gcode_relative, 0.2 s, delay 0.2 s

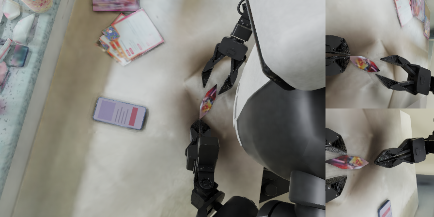R 108 -101 25, 23 82 -53, 96 -27 0, 45. L 130 15 26, 10 -80 -59, -99 -12 0, 0. Camera 216 171 919, 4 -20 -98, -98 -19 0

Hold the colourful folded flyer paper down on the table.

T1 G91 G1 X-1.5 Y2.6 Z-3.5 A0.0 B0.0 C0.0 S44.7
T2 G91 G1 X-2.2 Y-4.3 Z-1.0 A0.0 B0.0 C-0.4 S0.0
